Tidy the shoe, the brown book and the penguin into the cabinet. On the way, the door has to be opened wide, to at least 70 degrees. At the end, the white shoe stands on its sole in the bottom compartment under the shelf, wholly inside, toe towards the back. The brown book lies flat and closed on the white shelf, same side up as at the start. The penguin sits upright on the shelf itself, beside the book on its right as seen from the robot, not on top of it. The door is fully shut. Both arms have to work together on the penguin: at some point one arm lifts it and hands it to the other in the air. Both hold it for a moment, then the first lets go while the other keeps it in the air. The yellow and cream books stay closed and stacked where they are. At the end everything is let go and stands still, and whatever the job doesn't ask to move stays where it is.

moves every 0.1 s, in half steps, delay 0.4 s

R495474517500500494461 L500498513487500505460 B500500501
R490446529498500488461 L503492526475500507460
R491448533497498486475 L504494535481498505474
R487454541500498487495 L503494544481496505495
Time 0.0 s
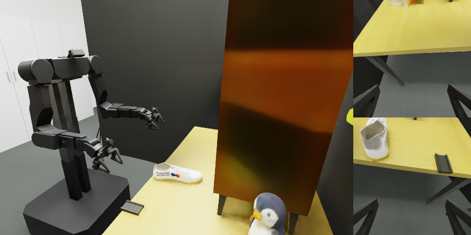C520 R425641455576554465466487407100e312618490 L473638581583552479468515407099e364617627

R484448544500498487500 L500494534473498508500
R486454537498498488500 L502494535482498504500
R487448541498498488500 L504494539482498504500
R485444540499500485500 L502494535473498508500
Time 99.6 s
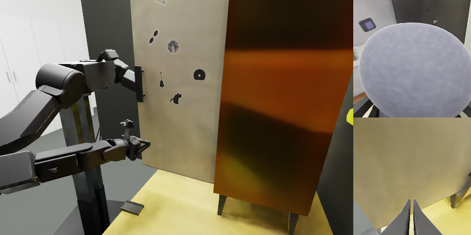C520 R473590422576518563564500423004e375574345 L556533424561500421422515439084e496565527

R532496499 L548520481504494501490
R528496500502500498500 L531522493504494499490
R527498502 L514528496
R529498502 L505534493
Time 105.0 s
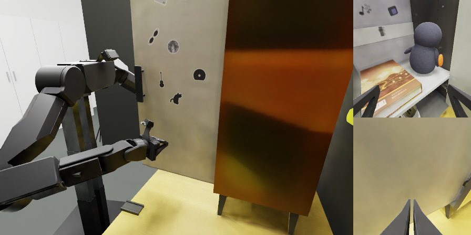C520 R491589421575517563564500423004e390582347 L547545468558502419419511442099e477574565

L471498551496508503500
L475504574
L488502558e463498536
L481500549498502502500e464500530
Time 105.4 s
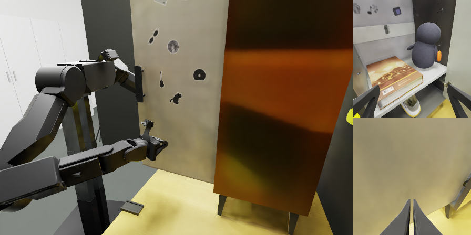C520 R491589421575517563564500423004e390582347 L543545480556501417417508444099e470573576

L473500550494506503500
L474506573499504504500
L486504557
L490502554
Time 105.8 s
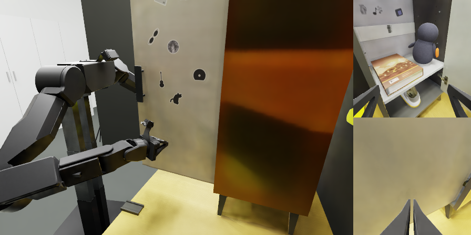C520 R491589421575517563564500423004e390582347 L539545491554501416416507446099e462571584

L480502558496504503500
L480510574499502506500
L497506563501496506500
L497506549
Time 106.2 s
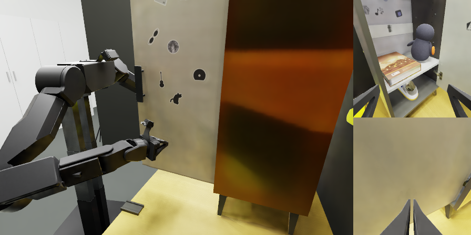C520 R491589421575517563564500423004e390582347 L535544501551501414414505449099e455567591

L492504540498502502500
L494508541
L502504540499498504500
L499504533
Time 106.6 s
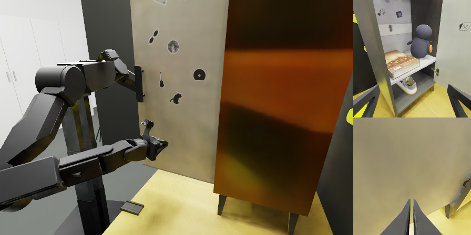C520 R491589421575517563564500423004e390582347 L531544512550501413413503451099e448563598

L500504526
L500504524
L497504523
L499504522499498504500
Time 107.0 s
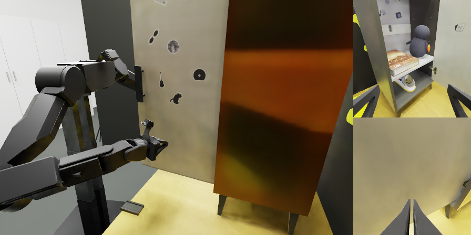C520 R491589421575517563564500423004e390582347 L529545517548501412412502452099e444560600

L499504522e488500504
L501502518e492504501
L502504512
L503504504
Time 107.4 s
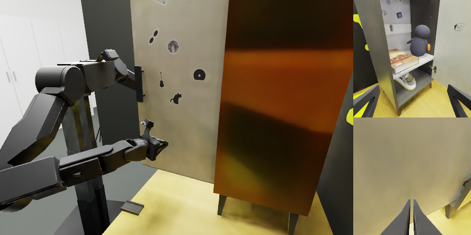C520 R491589421575517563564500423004e390582347 L528545521548501412412502452099e442558602

L503504504
L503504504
L503502504
L501502504
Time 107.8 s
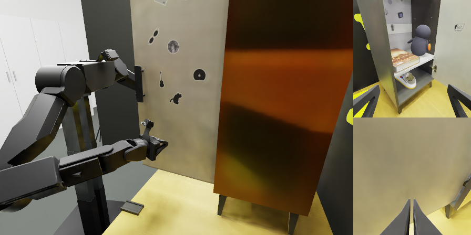C520 R491589421575517563564500423004e390582347 L528545523548501412412501452099e440558602

hold
hold
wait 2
R501500508
R503500518
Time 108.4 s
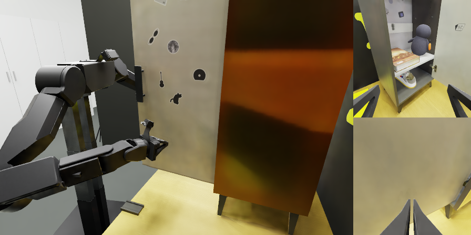C520 R491589421575517563564500423004e390582347 L528545523549501413413500451099e440558602

R506498525
R505496523502502498500
R507494521
R505496523
R505490523500500498500
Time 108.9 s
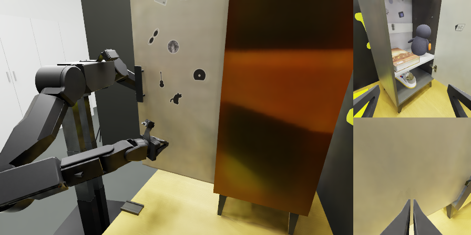C520 R491590423575518563564501423004e391584349 L528545523549501413413500451099e440558602

R507492521
R506490525499502496500
R507492523
R506490529502500498500
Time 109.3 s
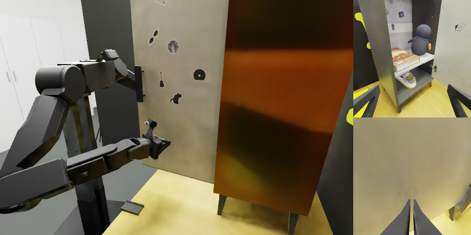C520 R493591426576518562563502422004e393587351 L528545523549501413413500451099e440558602

R511490531500502498500
R515490536
R518490540502504498500
R524492541502506498500
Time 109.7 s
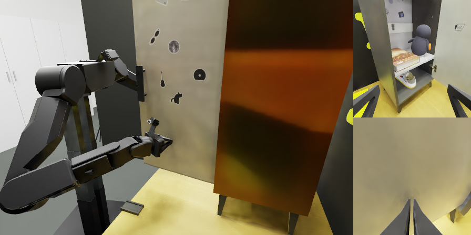C520 R495591429578518560561501421004e396592355 L528545523549501413413500451099e440558602

R527492545502506498500
R533492546502504498500
R537492547502506500500
R547496544500508500500
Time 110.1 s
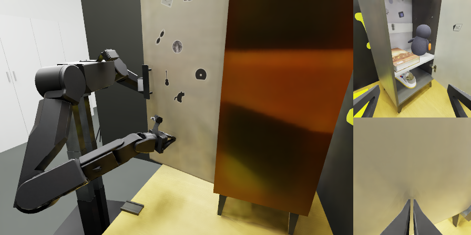C520 R498591434580519557558500419004e400596360 L528545523549501413413500451099e440558602

R551496543502508500500
R556496540502510498500
R558498536502510498500
R561500531500510500500
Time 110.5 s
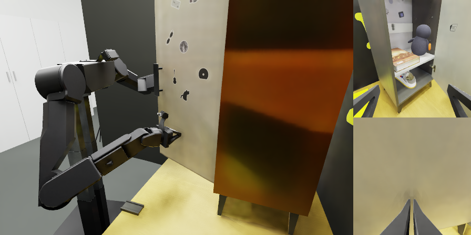C520 R504589443582518554555500416004e408603369 L528545523549501413413500451099e440558602

R565500527498512500500
R566502521500514500500
R567502518500514502500
R567504512498512502500
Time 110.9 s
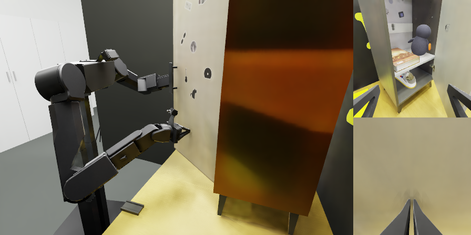C520 R516589452586516548548501412004e419608381 L528545523549501413413500451099e440558602

R566502508498512500500
R561504503498512500500e538496539
R557506500500510502500e534496535
R552504494502510502500
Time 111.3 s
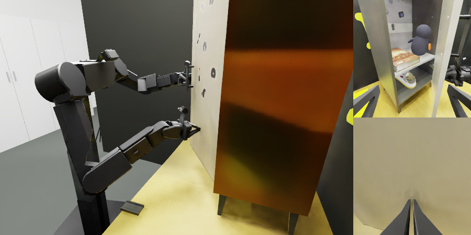C520 R528589456590517540540501408004e429609391 L528545523549501413413500451099e440558602

R551500486500512500500
R532500487498508500500
R528500486498506500500
R528498484500508500500
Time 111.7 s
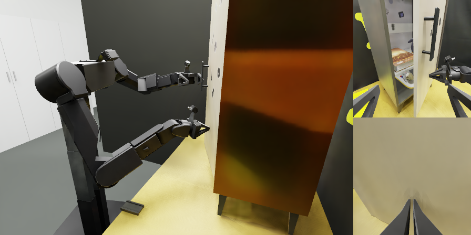C520 R539589458592518535535501406004e437608398 L528545523549501413413500451099e440558602

R524496486500508500500
R521494491
R521494489
R522496485500506500500
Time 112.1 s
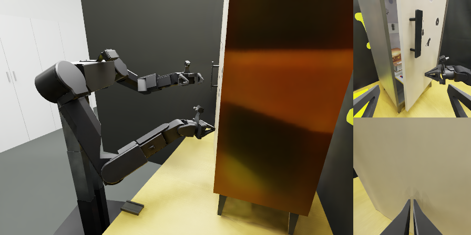C520 R545590458593518531531500405004e441607400 L528545523549501413413500451099e440558602

R516496487500506500500
R515496490
R516496487
R518494487
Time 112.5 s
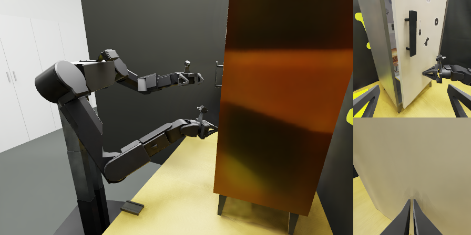C520 R549590457594518529529500404004e443606401 L528545523549501413413500451099e440558602

R512494486
R506494489
R503496492
R503496493
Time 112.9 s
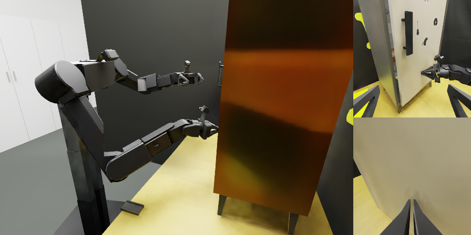C520 R551590456594518527528500404004e445605402 L528545523549501413413500451099e440558602

R503496493
R503496495
R501496496
hold
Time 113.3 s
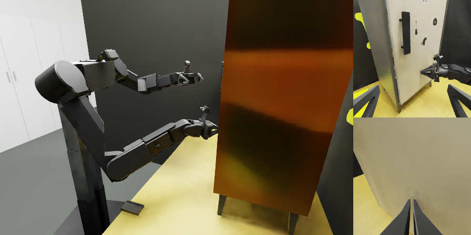C520 R552590456595518527527500404004e445604402 L528545523549501413413500451099e440558602

R506498497
R510498497500502498500
R513498494
R514498496
R513498494
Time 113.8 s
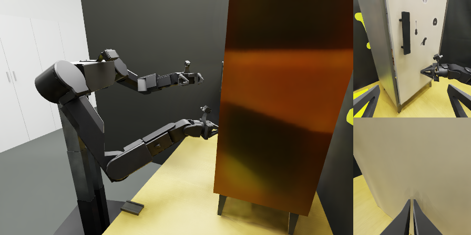C520 R552590455595518526527500404004e445604402 L528545523549501413413500451099e440558602

R513498494
R500500500
R500500500
hold
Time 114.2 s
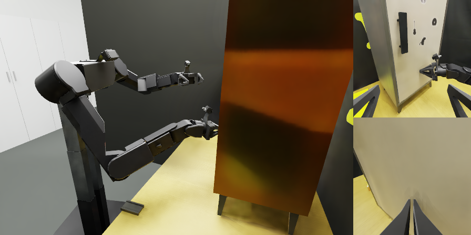C520 R554590454595517526526499404004e446604402 L528545523549501413413500451099e440558602

R498500500
R496500499
R494500499
R494500499
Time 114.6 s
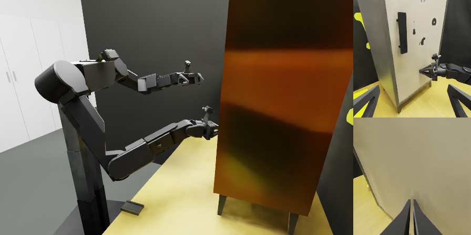C520 R554590454595517526527500404004e446604402 L528545523548501412412500452099e440558602

R475504496
R457504494
R430506494
R415516489
R431516484
R436510491498496500540
R437506495498496500540
R436512493496498501540
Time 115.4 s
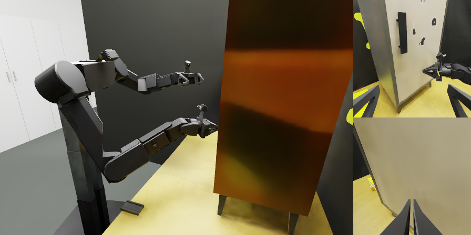C520 R547588454595517525525501403004e442606402 L528545523548501412412500452099e440558602

R445516494496500501540
R461512498498498502540
R465512497498498502534
R469512495496500503518
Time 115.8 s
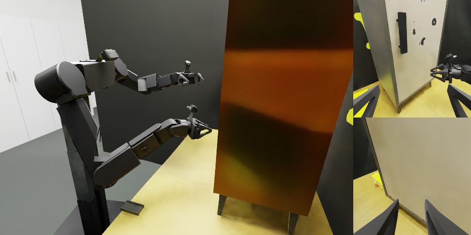C520 R537587452595516526526501403044e433610399 L528545523548501412412500452099e440558602

R467518497496498503507
R469518499
R471518496
R471516496
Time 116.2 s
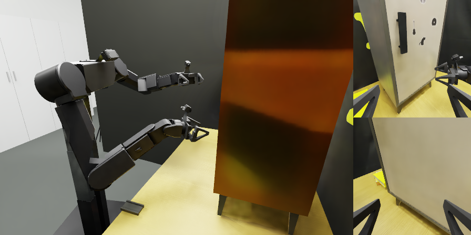C520 R531587452595515526526501403096e429611398 L528545523548501412412500452099e440558602

R471514498
R475516498e475508496
R480516499e480506499
R486516498
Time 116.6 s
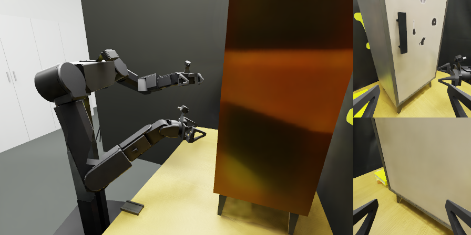C520 R528588451595516526526501403100e426612397 L528545523548501412412500452099e440558602

R490510498
R491508495
R491510495
R491508497
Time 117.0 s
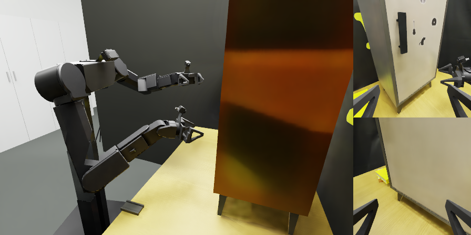C520 R525588452595516527527500404100e424613397 L528545523548501412412500452099e440558602

R495506497
R497504496
R499502496
hold
hold
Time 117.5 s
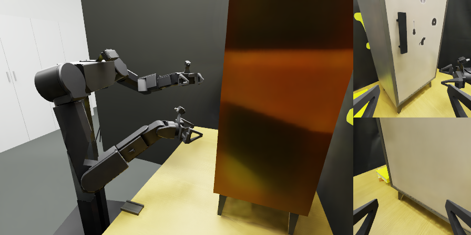C520 R524589452595516527527500404100e423613397 L528545523548501412412500452099e440558602

hold
hold
hold
hold
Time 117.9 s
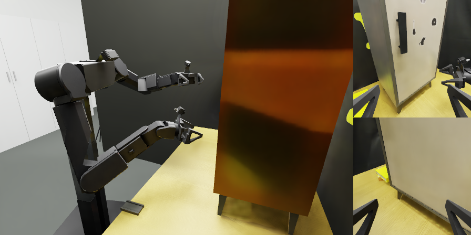C520 R524589452595517526527500404100e423613396 L528545523548501412412500452099e440558602

hold
hold
hold
hold
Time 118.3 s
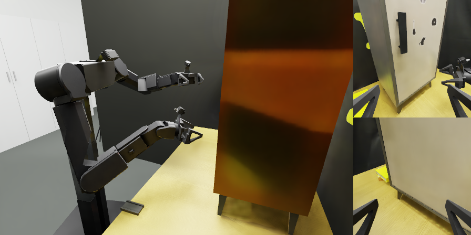C520 R524589452595517526527500404100e423613396 L528545523548501412412500452099e440558602

hold
hold
hold
hold
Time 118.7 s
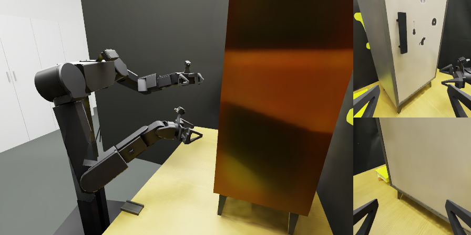C520 R524589452595517526527500404100e423613396 L528545523548501412412500452099e440558602

done
